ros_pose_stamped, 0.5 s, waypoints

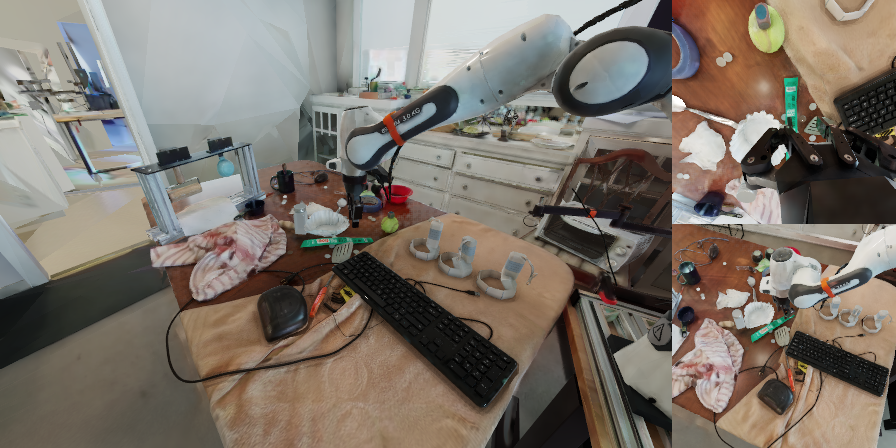R 725 -113 96, 0 0 -100, -65 76 0, 44. Camera 389 539 522, 45 -73 -51, -85 -52 -1
pose: {position: {x: 0.7246, y: -0.1131, z: 0.0961}, orientation: {x: -0.345, y: 0.939, z: 0.001, w: 0.000}}
gripper: {position: 0.0437}

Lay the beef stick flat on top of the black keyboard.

pose: {position: {x: 0.7283, y: -0.1304, z: 0.0409}, orientation: {x: -0.357, y: 0.934, z: 0.001, w: -0.001}}
gripper: {position: 0.0439}
